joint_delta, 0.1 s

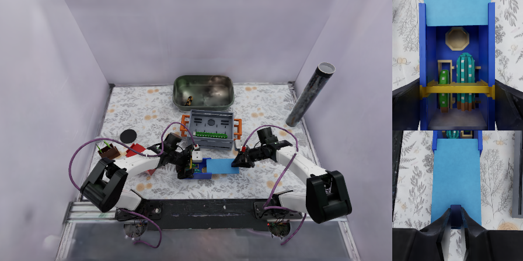R joints 15 71 36 -32 -58 -62, 188 -125 88, -2 86 -50, 100 1 -2, 14. L joints -35 79 35 -13 39 43, 186 68 46, -1 -76 -65, -100 0 1, 82. Camera -196 38 975, 54 1 -84, 0 -100 -1

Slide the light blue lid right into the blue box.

R527497488551514541486 L500500500500500500478
